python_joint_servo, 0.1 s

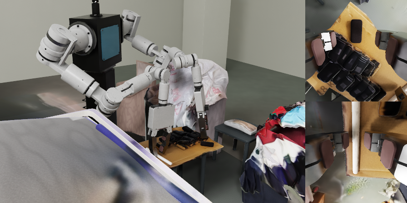R joints 143 -100 19 70 48 -104 101, 417 -127 36, -5 -9 -100, 54 84 -10, 45. L joints 20 104 -14 -45 -54 84 -64, 629 106 94, 18 2 -98, 10 -100 0, 102. Camera 951 -1673 940, -32 88 -34, 94 34 0
right.servo_j([2.503, -1.737, 0.333, 1.221, 0.844, -1.808, 1.771])
right.gripper.move(0.045)
left.servo_j([0.354, 1.811, -0.250, -0.790, -0.936, 1.464, -1.123])
left.gripper.move(0.102)

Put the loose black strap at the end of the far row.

right.servo_j([2.540, -1.720, 0.358, 1.271, 0.876, -1.857, 1.739])
right.gripper.move(0.048)
left.servo_j([0.349, 1.804, -0.241, -0.796, -0.945, 1.462, -1.122])
